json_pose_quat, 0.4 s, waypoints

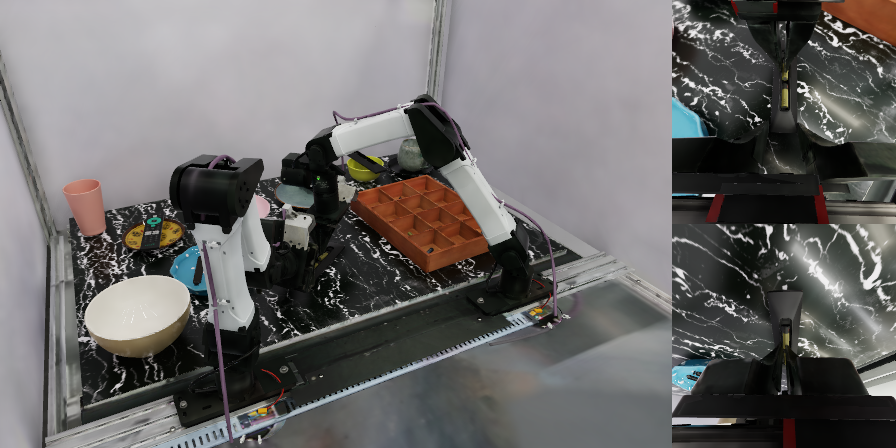R 305 3 40, 8 -10 -99, -79 -61 0, 3. L 241 81 20, 55 -70 -46, -79 -62 1, 44. Camera -633 421 705, 78 -37 -51, -44 -90 0
{"right": {"position": [0.305, 0.003, 0.040], "rotation": [0.028, 0.895, -0.442, 0.059], "gripper": 0.003}, "left": {"position": [0.241, 0.081, 0.020], "rotation": [0.230, 0.770, -0.371, 0.465], "gripper": 0.044}}

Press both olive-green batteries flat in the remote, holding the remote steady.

{"right": {"position": [0.303, 0.005, 0.038], "rotation": [0.025, 0.895, -0.441, 0.054]}, "left": {"gripper": 0.030}}
